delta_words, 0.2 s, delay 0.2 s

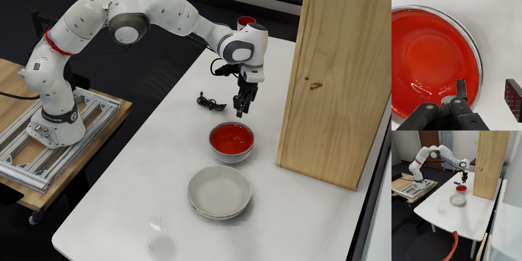R 178 1274 1391, -9 97 -21, 59 22 77, 40. Camera 1406, 0 70 71, 100 0 0

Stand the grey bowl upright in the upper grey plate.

R right 6 near 7 tipaway 1 tipleft 3 open 1
